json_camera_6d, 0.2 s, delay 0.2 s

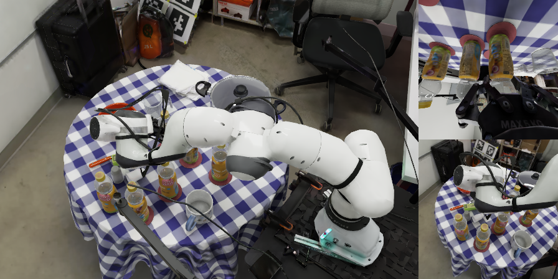R -156 -45 1479, 57 -3 82, -68 -58 45, 59. Camera 1276, 0 -61 -79
{"arm": {"position": [-0.156, -0.045, 1.479], "rotation": [-0.464, 0.814, 0.349, -0.677, -0.580, 0.453], "gripper": 0.059}}

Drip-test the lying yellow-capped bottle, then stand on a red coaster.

{"arm": {"position": [-0.163, -0.039, 1.482], "rotation": [-0.463, 0.822, 0.333, -0.693, -0.569, 0.442], "gripper": 0.019}}
